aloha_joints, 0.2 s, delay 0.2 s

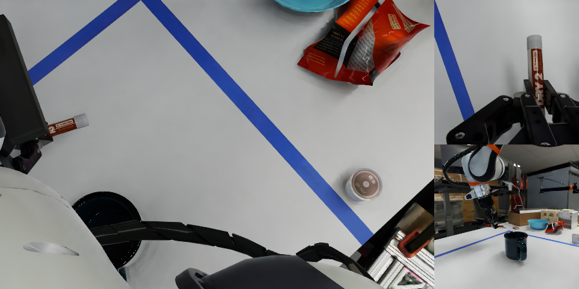R joints 23 19 -19 -121 -15 129 -47, 532 -16 107, -15 -29 -94, -88 48 0, 17. Camera 240 -27 887, 13 -16 -98, -76 -65 0
[0.398, 0.323, -0.330, -2.120, -0.256, 2.258, -0.827, 0.19]

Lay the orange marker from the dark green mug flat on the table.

[0.419, 0.595, -0.338, -1.907, -0.308, 2.163, -0.746, 0.00]
